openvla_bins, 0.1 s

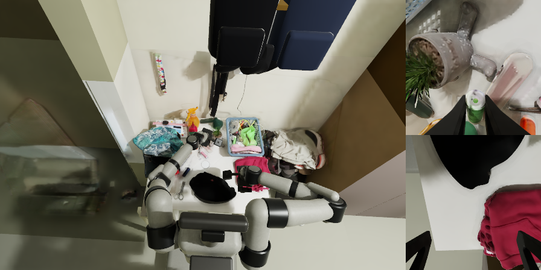R 201 249 1131, -3 57 82, 4 -82 57, 89. L 34 31 1368, 26 21 94, -40 91 -10, 18. Camera 1215, 3 -57 -82

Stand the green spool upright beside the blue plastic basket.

128 128 128 128 128 128 253 131 134 124 122 135 119 37
